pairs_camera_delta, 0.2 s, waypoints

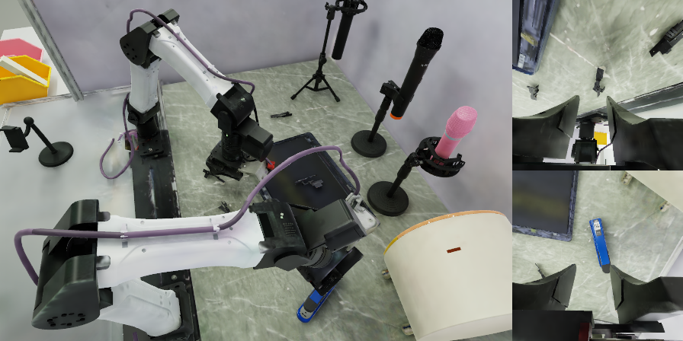R 123 191 617, 47 30 83, 57 61 -55, 59. L -102 -10 879, -11 57 82, -46 70 -55, 44. Camera 741, 1 -61 -79

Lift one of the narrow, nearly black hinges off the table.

R: rotation rx=+0.4 ry=+0.4 rz=-0.2 grip=-1 | L: position x=-7 y=-2 z=+3 rotation rx=+0.9 ry=-1.0 rz=+1.2 grip=-1
